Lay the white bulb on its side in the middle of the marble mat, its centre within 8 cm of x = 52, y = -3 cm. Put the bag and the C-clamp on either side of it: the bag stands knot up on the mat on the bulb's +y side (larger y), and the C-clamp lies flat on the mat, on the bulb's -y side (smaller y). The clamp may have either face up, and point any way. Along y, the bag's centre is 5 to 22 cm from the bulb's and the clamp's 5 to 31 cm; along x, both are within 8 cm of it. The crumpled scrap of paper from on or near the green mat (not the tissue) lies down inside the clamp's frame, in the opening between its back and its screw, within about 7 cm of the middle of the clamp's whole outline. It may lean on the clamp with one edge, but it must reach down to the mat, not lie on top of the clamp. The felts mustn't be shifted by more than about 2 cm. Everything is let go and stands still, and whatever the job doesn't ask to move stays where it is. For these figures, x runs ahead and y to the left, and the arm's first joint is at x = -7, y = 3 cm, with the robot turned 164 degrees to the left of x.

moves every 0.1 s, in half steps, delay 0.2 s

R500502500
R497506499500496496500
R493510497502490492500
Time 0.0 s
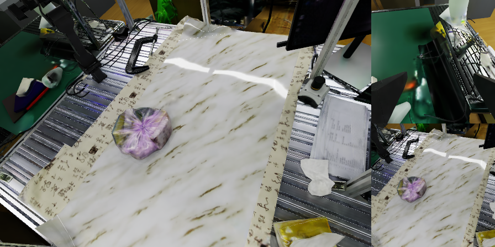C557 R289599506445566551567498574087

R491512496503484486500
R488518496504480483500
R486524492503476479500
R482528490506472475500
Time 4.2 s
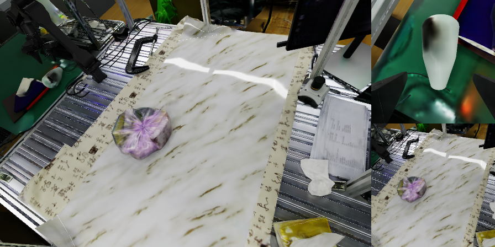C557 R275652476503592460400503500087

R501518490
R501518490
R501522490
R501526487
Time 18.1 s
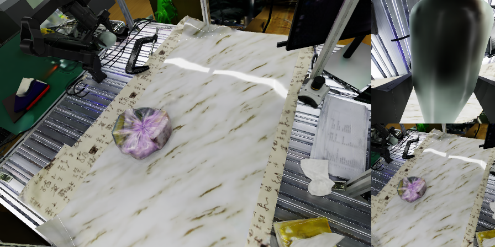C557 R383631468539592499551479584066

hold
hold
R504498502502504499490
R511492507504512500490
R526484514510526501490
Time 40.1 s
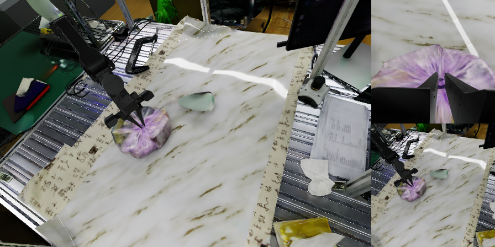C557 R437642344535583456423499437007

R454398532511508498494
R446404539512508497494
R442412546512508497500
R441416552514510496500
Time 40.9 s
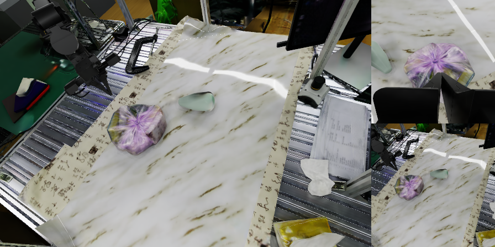C557 R420609358533588466417511445000

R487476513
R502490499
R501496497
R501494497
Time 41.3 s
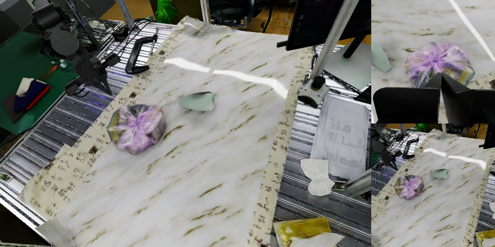C557 R420610358533589467417510445000

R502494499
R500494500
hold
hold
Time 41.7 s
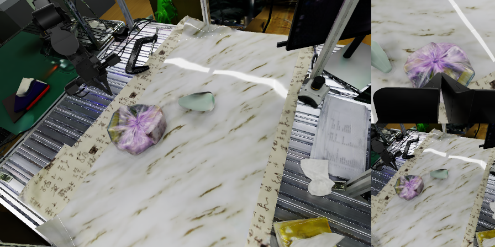C557 R420610358533588467417510445000

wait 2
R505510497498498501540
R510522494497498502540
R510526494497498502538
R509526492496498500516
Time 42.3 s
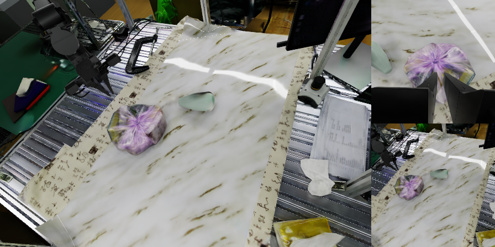C557 R420610358533588466417510445009

R509526492496496500500
R512528492494496502500
R510526494495496503500
R510522494
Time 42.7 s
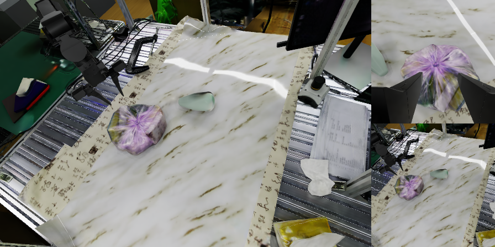C557 R423616356534587464418508443046

R510522494497498502500
R510524494
R508524495496498500500
R508520495
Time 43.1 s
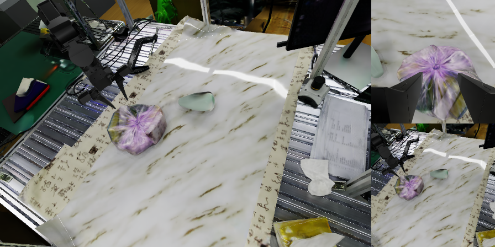C557 R425620355533587462419505441046

R508518495497498502500
R506516494
R503514498498498501500
R503514498
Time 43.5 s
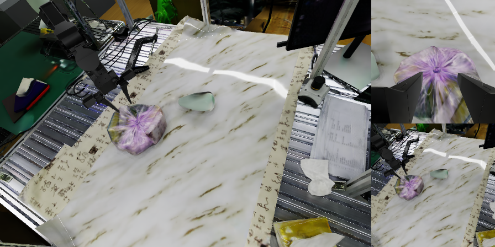C557 R426624354533586461420504440046

R505512497498498501500
R505512497
R502512496498498501500
R502510496
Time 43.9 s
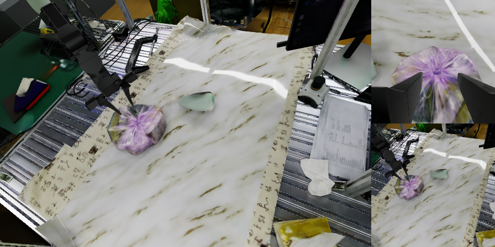C557 R427626353533586460420503440046

R503510498
R503508498498500501500
R503510498
R503510498498498501500
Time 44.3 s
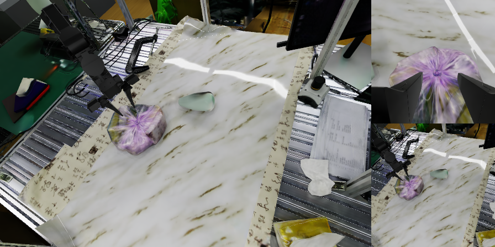C557 R428628353533585460421502439046

R503510498
R503510498
R503512498498500501500
R503512498
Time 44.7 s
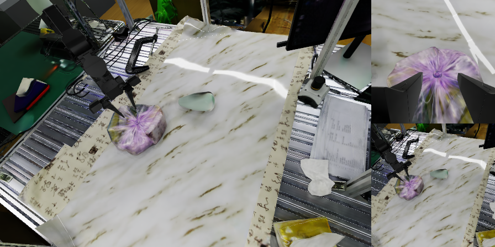C557 R428630352533585459421501438046

R503510498
R502504499
hold
hold
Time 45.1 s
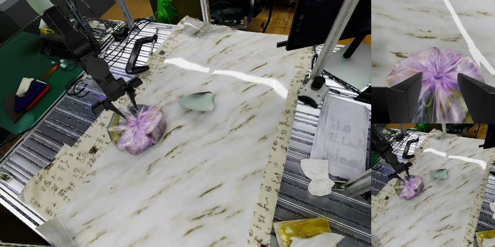C557 R429631352533585458422500438046

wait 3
R500506500
R502506496
R502508496498498501500
R502508496
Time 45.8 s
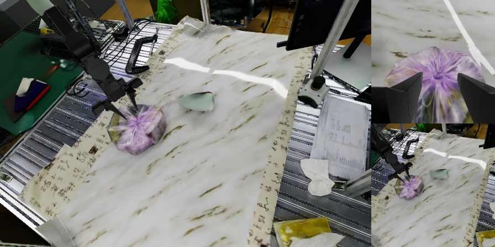C557 R429632352533585458422500438046

R504506495
R505506497
R505506497
R503504498
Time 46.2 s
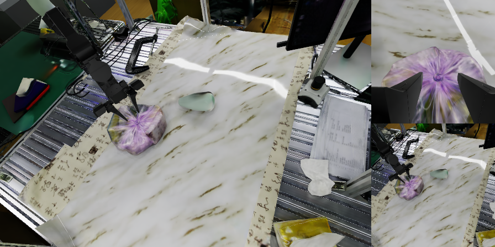C557 R430634351533585458422500437046

R501506497
R503506498
R503508498
R503508498
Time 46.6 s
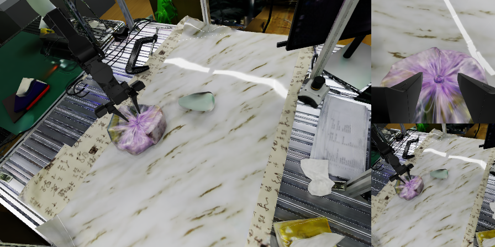C557 R430635351533585458422499437046

R505506497
R505506497501498502500
R504506495
R503502498
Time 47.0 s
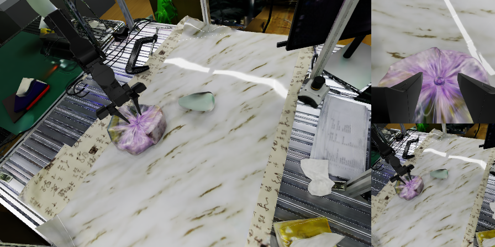C557 R431637350533585458422499437046

R502504499
R503506501
R500510500
R500508500
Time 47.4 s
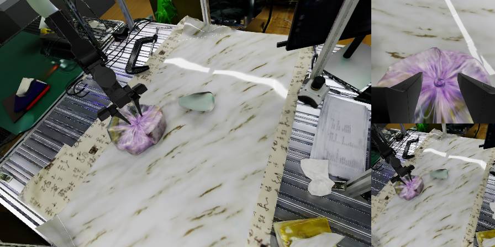C557 R431637350532585459422499437046

R500510500
R501508502
R501510502
R500510500
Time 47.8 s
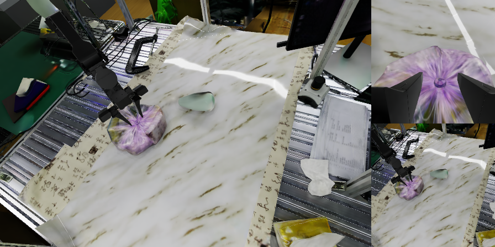C557 R431639350533585459422499437046

R500510500
R500510500
R500510500
R500508500
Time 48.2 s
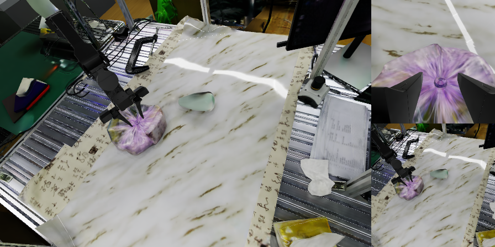C557 R431641350533585459422499437046

R500510500
R500508500
R500510500
R500500500
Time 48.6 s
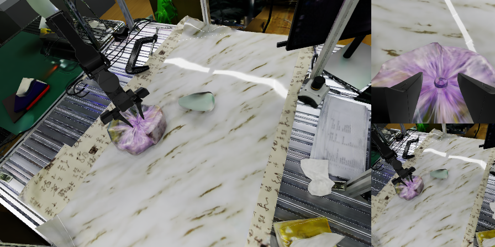C557 R431643350533585459422499437046

R500500500
hold
hold
R500504500500500500460
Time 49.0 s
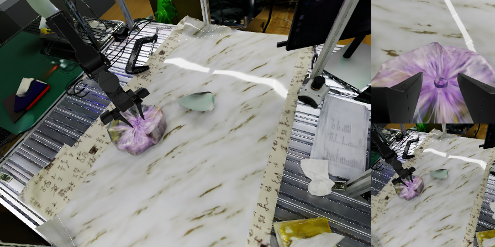C557 R431643349533585458422499437046

R500502500500500500460
R501502502500500500470
R498502501500500500491
R498502501500500500494
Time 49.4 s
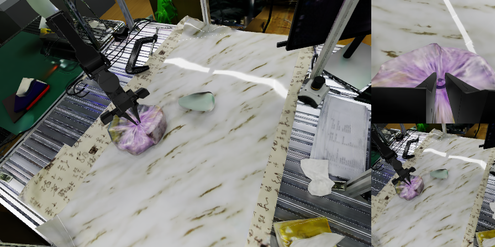C557 R431643349533584458422499437010

R498502501500500500494
R500502500500500500494
hold
hold
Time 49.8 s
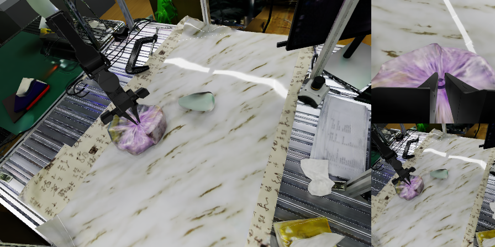C557 R431643349533584458422499437007

hold
hold
R500502500501500502514
R500502500501500502511
R500500500500500500510
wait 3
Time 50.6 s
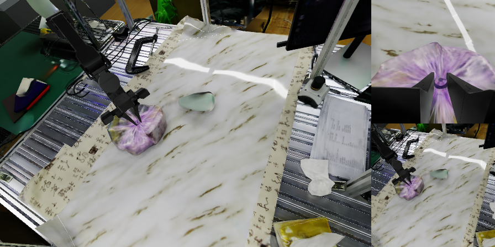C557 R431643349533585458422499437016

hold
R498496504
R496498505
R496496505
R499500503
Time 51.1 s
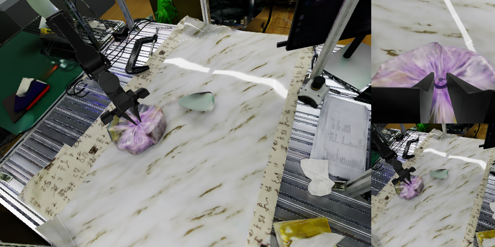C557 R431643350533585458422499437016

R500504500
R500504500500500500484
R499500498500500500485
R499500498500500500492
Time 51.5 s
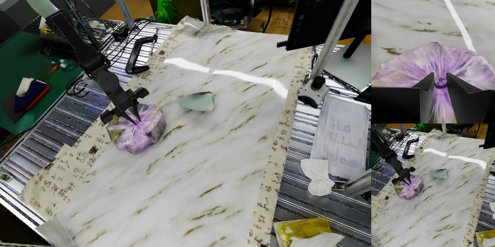C557 R431643350533585458422499437016

R500500500500500500494
R500500500500500500494
R500498500500500500494
hold
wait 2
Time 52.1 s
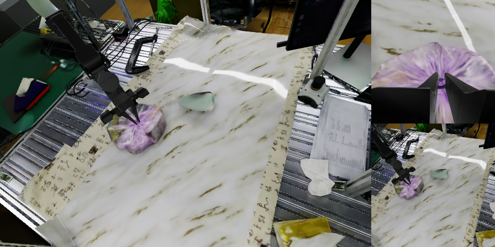C557 R431643350533585458422499437007

hold
hold
R500500500500500500526
R500500500500500500526
R500500500500500500522
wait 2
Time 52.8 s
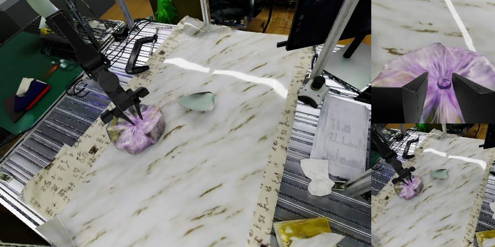C557 R431643351533585459423499436031

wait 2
R502490499
R500482500
R499484503
R498488504
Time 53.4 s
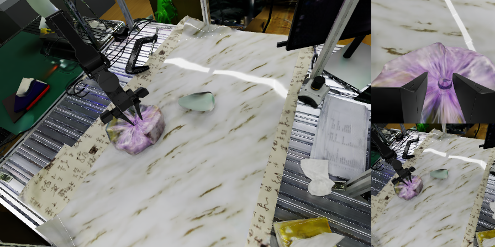C557 R431643350532585459423499437032

R496492505
R499494503
R500496500
R501496497
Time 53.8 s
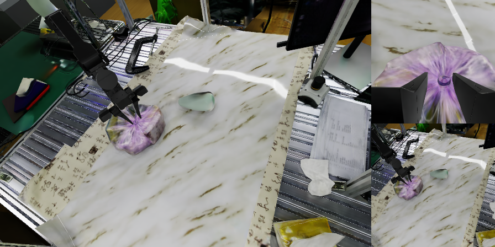C557 R430641351532585459423499437032

R501496497
R502496499
hold
R502496499
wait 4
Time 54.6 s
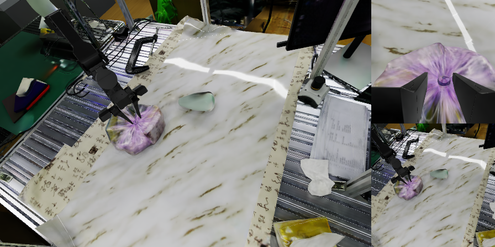C557 R430641351533585459423499437032

R497502499
R493500497
R492500495
R494500494
R498506497
R499508498
R498510501
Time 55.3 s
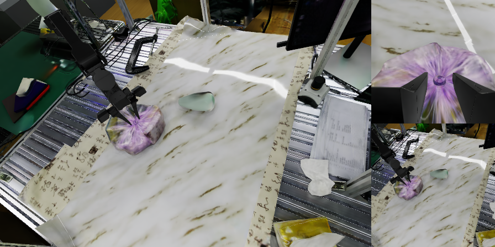C557 R429641350532585458422499437032

R498512501
R498512501
R499510498
R499510498
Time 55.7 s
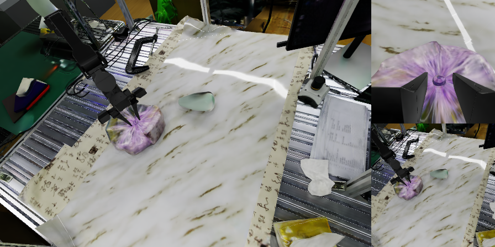C557 R429642350532585458422499437032

R500500500
R500500500
hold
hold
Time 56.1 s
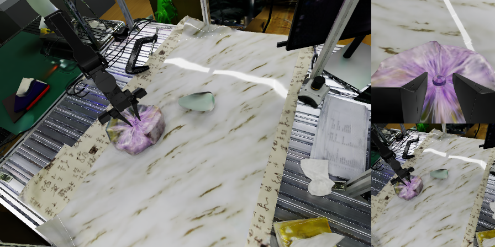C557 R429643350533585458422499437032

R500502500500500500468
R500502500500500500468
R500504500500500500484
R498504501500500500493
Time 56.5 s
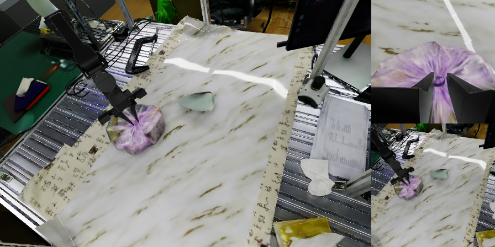C557 R429642350533585458422499437012

R498502501500500500494
R498502501500500500494
hold
hold
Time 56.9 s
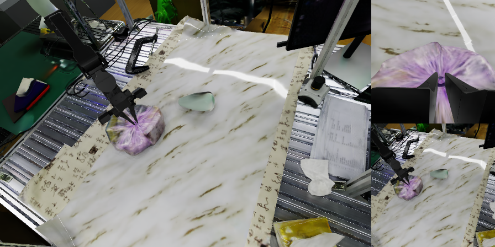C557 R429643350533584458422499437007

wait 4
R501498502
R500492500
R502486499
R500482500
R502476499
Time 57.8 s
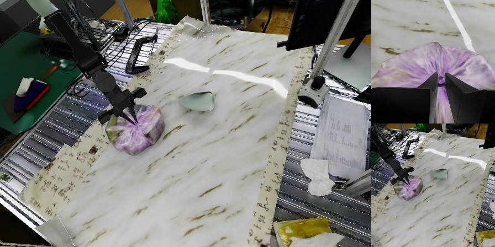C557 R429642350533585458422499437007

R502474496
R502474496
R501476497
R501484497
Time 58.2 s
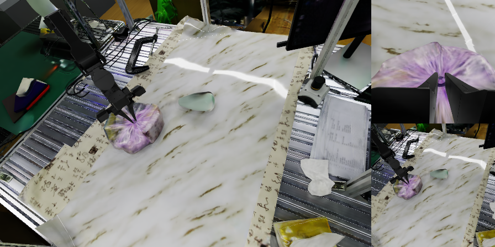C557 R429640350532585459422499437007

R502488499
R502492499
R503492498
R501492497
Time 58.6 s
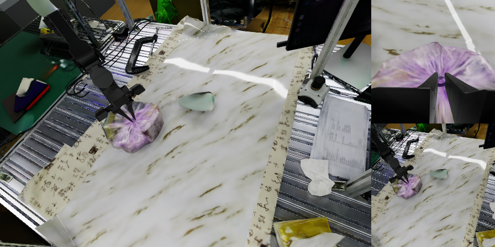C557 R429638350532585459422499437007

R501492497
R502494499
R502496499
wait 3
R497472502502502499494
R492446505
R473420517508506497494
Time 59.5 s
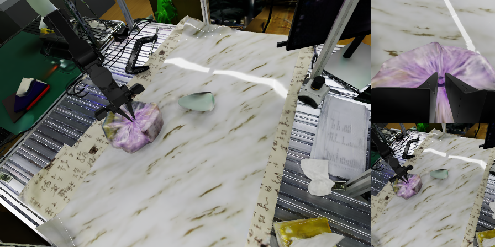C557 R429637350533585458422499437007

R456408528516510495494
R444408543519512493494
R441412549519512493494
R439420557519514493494
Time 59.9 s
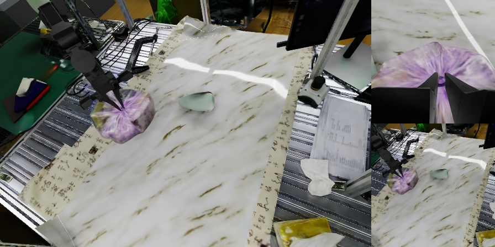C557 R423620353533587462419505441007

R440424562521514492494
R441428568521514492494
R440432574521514492494
R465462546511508495494
